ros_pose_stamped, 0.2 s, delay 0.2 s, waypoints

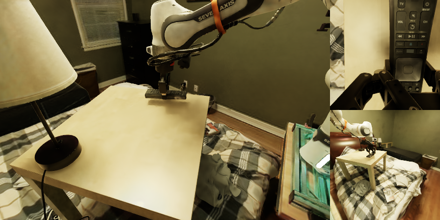R 635 228 471, 1 -1 -100, -41 91 -1, 50. Camera 267 732 818, 49 -66 -57, -82 -57 -4
pose: {position: {x: 0.6348, y: 0.2278, z: 0.4712}, orientation: {x: -0.209, y: 0.978, z: -0.006, w: 0.005}}
gripper: {position: 0.0498}

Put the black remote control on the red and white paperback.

pose: {position: {x: 0.6145, y: 0.1524, z: 0.5012}, orientation: {x: -0.208, y: 0.978, z: -0.002, w: -0.002}}
gripper: {position: 0.0102}
